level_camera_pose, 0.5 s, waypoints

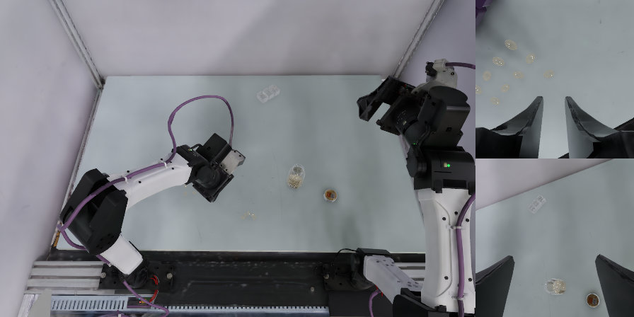R 311 581 478, -4 32 95, 92 37 -8, 85. L -90 902 407, 21 95 21, 72 -1 -70, 22. Camera 963, -1 86 51, 100 1 0
R578645369496532595592537492085 L477725352521595521572499430022

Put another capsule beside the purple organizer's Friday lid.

R578645369496532595592537491085 L502729340520596521571500430022
